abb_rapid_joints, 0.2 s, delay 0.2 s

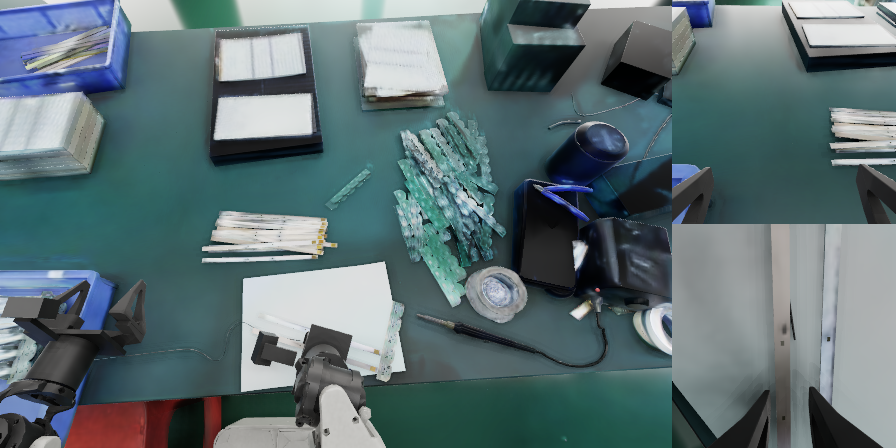R joints 19 -4 17 119 87 -33 83, 367 -84 22, 26 11 -96, 93 -28 22, 24. L joints -30 3 2 -125 5 25 1, 451 234 134, 94 -3 -35, -3 -100 3, 89. Camera 333 -113 624, 42 0 -91, 0 -100 0
T_ROB_R: MoveAbsJ [18.7,-3.8,16.7,119.3,86.9,-32.6,82.7], vmax, fine, tool0;
T_ROB_R: g_MoveTo 23.8;
T_ROB_L: MoveAbsJ [-30.3,3.4,1.7,-125.0,5.0,25.2,1.3], vmax, fine, tool0;
T_ROB_L: g_MoveTo 89.2;

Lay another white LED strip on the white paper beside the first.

T_ROB_R: MoveAbsJ [18.3,-3.8,16.7,119.5,87.2,-32.7,84.3], vmax, fine, tool0;
T_ROB_R: g_MoveTo 24.9;
T_ROB_L: MoveAbsJ [-30.3,3.5,1.9,-124.7,5.1,24.9,1.5], vmax, fine, tool0;
